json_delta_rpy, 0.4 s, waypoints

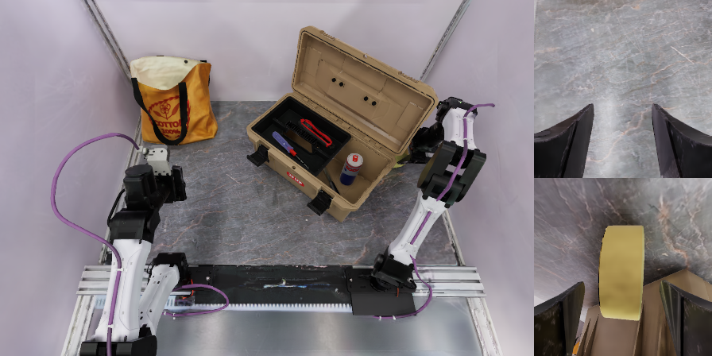R 422 -435 84, 11 14 -98, -99 10 -10, 79. L 229 310 213, 84 2 -55, 2 -100 -1, 56. Camera -166 9 954, 49 3 -87, 1 -100 -3

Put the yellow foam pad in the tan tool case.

{"right": {"position": {"x": -0.2, "y": 0.9, "z": 1.4}, "rotation": {"roll": 0.2, "pitch": 0.1, "yaw": 0.6}, "grip": 0.97}, "left": {"position": {"x": 0.1, "y": -0.1, "z": 0.3}, "rotation": {"roll": -0.1, "pitch": -0.1, "yaw": -0.1}, "grip": 0.69}}
